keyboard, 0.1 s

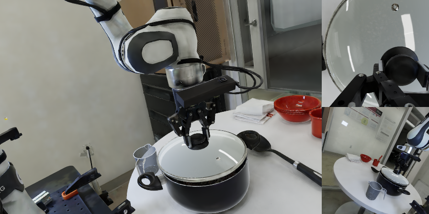R 31 305 552, 0 100 1, -94 0 -34, 46. Camera 469, -8 32 94, 97 23 0

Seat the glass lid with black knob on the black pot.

> x40
